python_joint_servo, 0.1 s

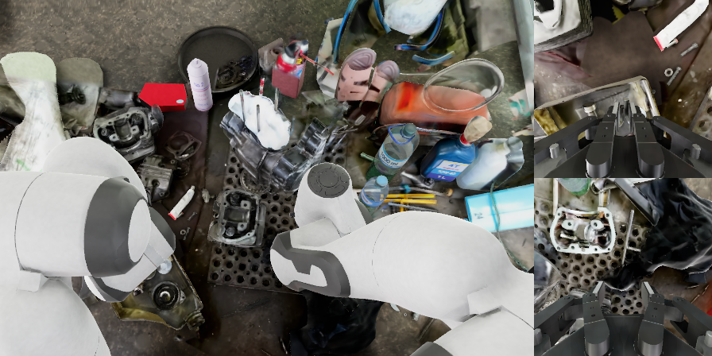R joints 16 -3 8 -162 1 158 60, 338 -103 207, -1 -1 -100, -99 -14 1, 48. L joints -2 22 -2 -158 -50 181 -12, 335 297 93, 0 1 -100, 23 -97 -1, 12. Camera 60 8 1182, 40 -1 -92, 2 -100 2
right.servo_j([0.279, -0.057, 0.134, -2.824, 0.019, 2.764, 1.043])
right.gripper.move(0.048)
left.servo_j([-0.031, 0.391, -0.031, -2.765, -0.873, 3.165, -0.209])
left.gripper.move(0.012)

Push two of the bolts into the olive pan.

left.servo_j([0.306, 0.571, -0.321, -2.709, -0.975, 3.346, -0.153])
left.gripper.move(0.000)
